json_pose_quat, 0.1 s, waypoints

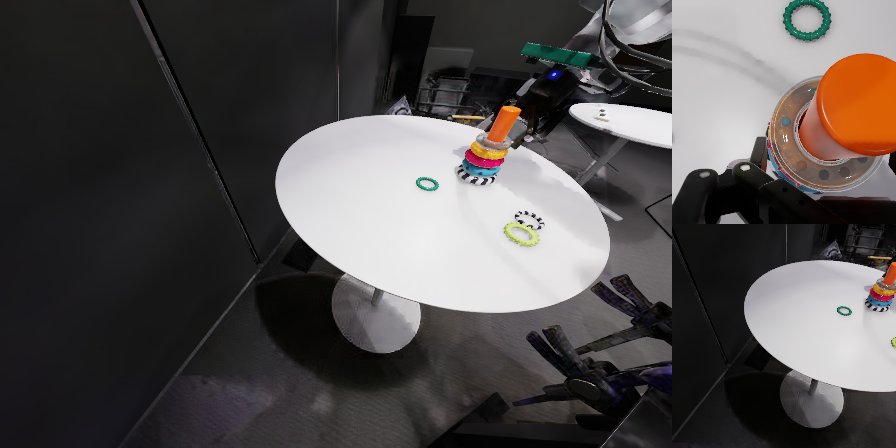R 660 -129 114, 9 50 -86, 98 -18 0, 88. Camera 348 501 364, 62 -30 -73, -43 -90 1
{"arm": {"position": [0.660, -0.129, 0.114], "rotation": [0.168, -0.741, -0.618, -0.201], "gripper": 0.088}}

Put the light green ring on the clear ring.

{"arm": {"position": [0.630, -0.164, 0.138], "rotation": [0.168, -0.742, -0.618, -0.198]}}
